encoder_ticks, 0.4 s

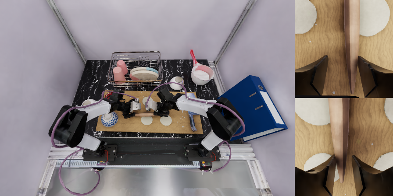R joints 41 96 54 -27 -16 -47, 238 -67 38, 9 44 -89, 100 0 10, 31. L joints -23 87 38 -13 39 59, 247 110 43, 10 -73 -68, -99 -1 -13, 56. Camera -121 11 854, 51 1 -86, 0 -100 -1
2517,3135,2658,1742,1864,1510,31,1783,3033,2482,1899,2494,2722,56

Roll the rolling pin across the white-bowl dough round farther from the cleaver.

2517,3139,2661,1742,1861,1510,30,1782,3032,2487,1896,2497,2724,55
